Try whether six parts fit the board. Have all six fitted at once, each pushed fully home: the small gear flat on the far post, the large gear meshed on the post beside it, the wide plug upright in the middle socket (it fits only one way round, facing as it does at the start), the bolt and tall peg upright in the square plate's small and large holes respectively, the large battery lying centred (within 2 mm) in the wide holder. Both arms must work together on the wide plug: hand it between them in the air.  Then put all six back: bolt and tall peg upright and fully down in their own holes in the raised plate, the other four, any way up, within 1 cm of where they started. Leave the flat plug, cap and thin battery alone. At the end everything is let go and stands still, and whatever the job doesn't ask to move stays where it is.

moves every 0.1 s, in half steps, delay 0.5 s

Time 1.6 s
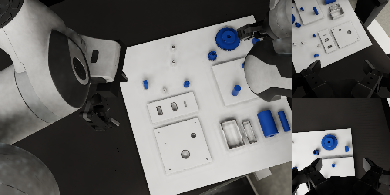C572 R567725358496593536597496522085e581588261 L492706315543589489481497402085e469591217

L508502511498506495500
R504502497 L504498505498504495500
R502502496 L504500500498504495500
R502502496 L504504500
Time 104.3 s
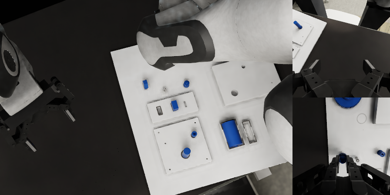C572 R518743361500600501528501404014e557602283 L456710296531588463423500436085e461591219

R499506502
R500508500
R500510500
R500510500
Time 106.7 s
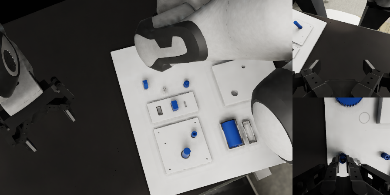C572 R518747361501600500528499404014e555605286 L456710296531588463423500436085e461591219

R500498500501502503515
R500498500501502503515
R500498500501502503508
hold
R501496498
R499496497
R500496496
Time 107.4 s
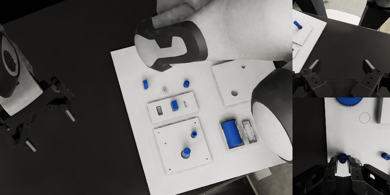C572 R518748362501600500528499404029e555605286 L456710296531588463423500436085e461591219

R498496495
R498496495
R498496495
R498486495
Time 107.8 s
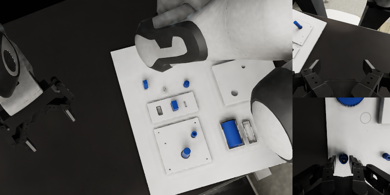C572 R518748362501600500528500404029e555605286 L456710296531588463423500436085e461591219

R500476496
R508458498500498500519
R519444499500498500519
R557450504498478499517
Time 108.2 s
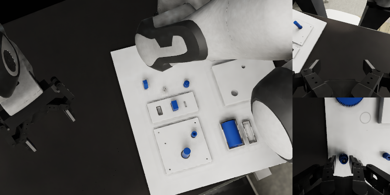C572 R518748362500600500527500404029e555605286 L456710296531588463423500436085e461591219

R596462507496458498508
R630476512497444496500
R645488513496438495500
R642492511497434496500
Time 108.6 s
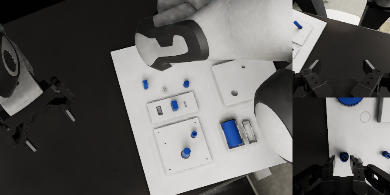C572 R517745363499600502526502404040e557603285 L456710296531588463423500436085e461591219

R632494513497434496500
R600506509499448497500
R572516505499462497500
R536516501500476496500
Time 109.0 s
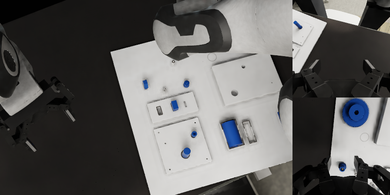C572 R533741366499600502546502411049e563600284 L456710296531588463423500436085e461591219

R512512500500484496500
R500508500500488496500
R499506502500490496500
R504506505500492496500
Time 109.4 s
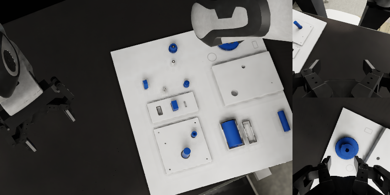C572 R551741368498600500567501426049e569599285 L456710296531588463423500436085e461591219

R506506506500494496500
R506506506
R506506506
R503504506
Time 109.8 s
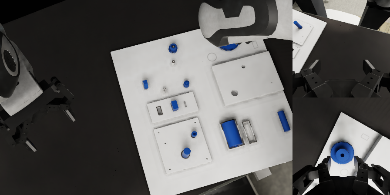C572 R552742367498600500570501428049e571599285 L456710296531588463423500436085e461591219

R503502506
R503500506
R501500507
R499500506
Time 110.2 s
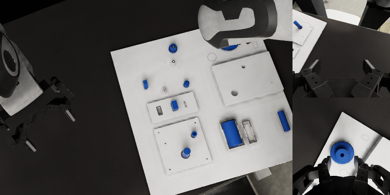C572 R552742367500600500572500430049e571599286 L456710296531588463423500436085e461591219

R498500504
hold
hold
hold
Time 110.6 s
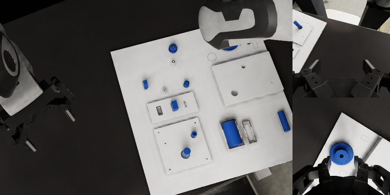C572 R553743367500600500572500431049e570600286 L456710296531588463423500436085e461591219

hold
R499506497
R499514497
R498518499
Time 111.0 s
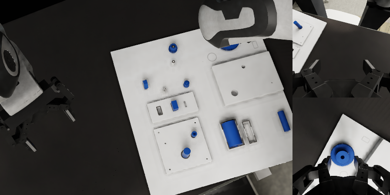C572 R553743368500600500572500431049e570600287 L456710296531588463423500436085e461591219

R500522500
R498522504
R498522504
R498518504
R496512503
R496506503
R496500503
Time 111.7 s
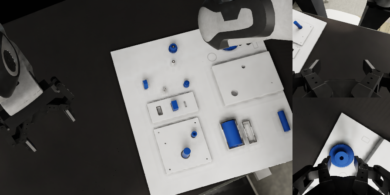C572 R553745368500600500572499431049e570601288 L456710296531588463423500436085e461591219

R496498503
R496498503
hold
hold
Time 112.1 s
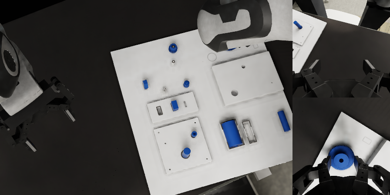C572 R553748368501600499572499431049e570602289 L456710296531588463423500436085e461591219

hold
hold
hold
R496500498500500500460
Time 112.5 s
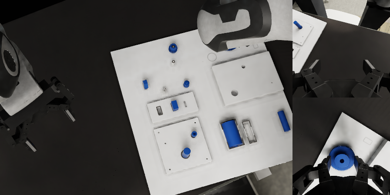C572 R553748368501600500572500431049e570602289 L456710296531588463423500436085e461591219

R498500499500500500460
R498500499500500500460
R498500499500500500463
R499500497500500500469
R499500497500500500469
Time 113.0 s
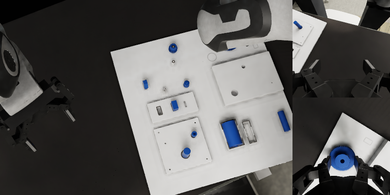C572 R553748368500600500572500430047e569602289 L456710296531588463423500436085e461591219

R499500497500500500469
hold
hold
hold
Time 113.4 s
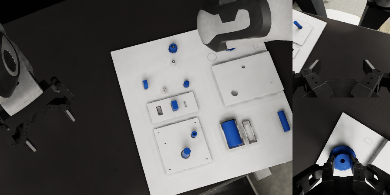C572 R553748368500600500572500430031e570602289 L456710296531588463423500436085e461591219

hold
R501490498
R501480498
R497452496
R492424493
R469420478501500503490
R448426462
R442442452498500504490
R431464442497500505490
R429478438499500506490
R426486439
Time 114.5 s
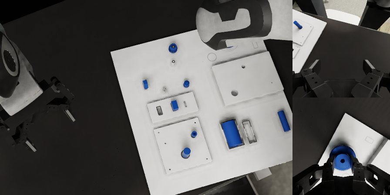C572 R550742369500600502572502430031e569600287 L456710296531588463423500436085e461591219

R448488453
R448486458502500505490
R451486464503502506490
R453486465503502506490
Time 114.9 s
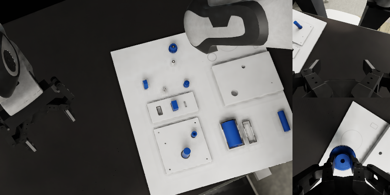C572 R539737364497600503572504431031e568597281 L456710296531588463423500436085e461591219

R456486467502502505490
R462486470
R477486479
R485490482
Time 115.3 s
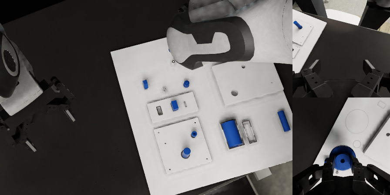C572 R530737358496600503572505431031e566596279 L456710296531588463423500436085e461591219

R490494485503500504490
R490496485
R488500484
R486500483
